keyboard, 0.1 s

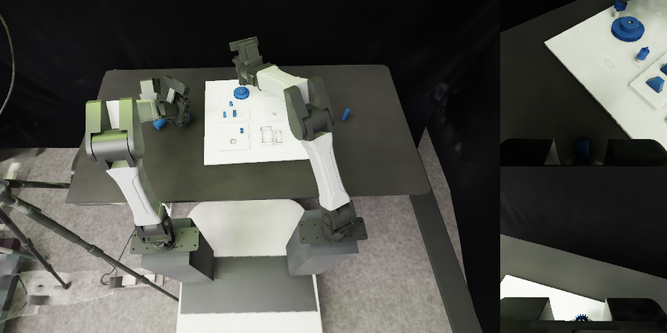R -30 774 780, -26 57 78, 95 0 32, 12. L -244 814 619, 43 68 59, 81 0 -59, 11. Camera 830, -1 89 46, 100 1 0

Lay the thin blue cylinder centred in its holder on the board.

R> d1 f1 x12 L> r3 x11
